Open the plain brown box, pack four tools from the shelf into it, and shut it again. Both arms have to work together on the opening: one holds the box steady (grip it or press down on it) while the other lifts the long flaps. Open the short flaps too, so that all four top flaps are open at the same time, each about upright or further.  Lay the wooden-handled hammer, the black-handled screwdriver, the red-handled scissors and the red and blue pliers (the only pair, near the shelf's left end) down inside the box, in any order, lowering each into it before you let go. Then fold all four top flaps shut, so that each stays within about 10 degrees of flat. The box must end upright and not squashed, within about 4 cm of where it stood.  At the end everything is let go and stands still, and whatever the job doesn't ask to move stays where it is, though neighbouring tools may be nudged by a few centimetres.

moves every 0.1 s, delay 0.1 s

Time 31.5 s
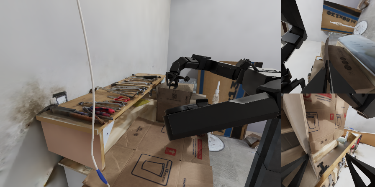C519 R545561459463572441469431435099e627517527 L601583456537509593514598485003e533553359

R486521460498497501500
R489531468
R490534472
R493523484
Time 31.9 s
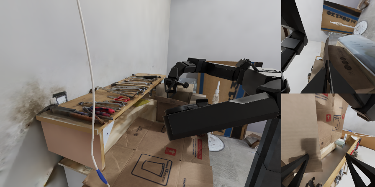C519 R541570446463570439472429436099e617522523 L601583456537509593514598485003e533553359

R497510493
R496497499
R495496499
R495496499
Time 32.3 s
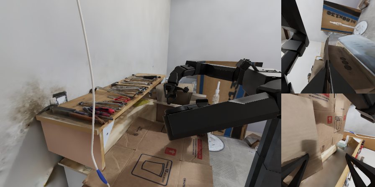C519 R541575443466571438470429436099e613525522 L601583456537509593514598485003e533553359

R495497499
R496498498
R498498497
R499498498
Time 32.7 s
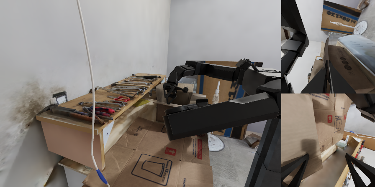C519 R540575444465571438471429436099e613525522 L601583456537509593514598485003e533553359

R499498499
hold
R500485502496511497500 L501500500500500500528
R501471505492522493500 L501500500500500500528
R502459505490524494500 L501499501500500500521
